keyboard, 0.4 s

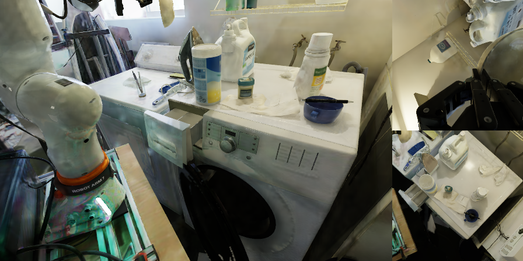R -147 -30 977, 95 25 18, -31 80 51, 5. Camera 354, -4 57 82, 100 8 0

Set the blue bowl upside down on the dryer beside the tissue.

> a77 f48 w47 k2 q11 l13 x5
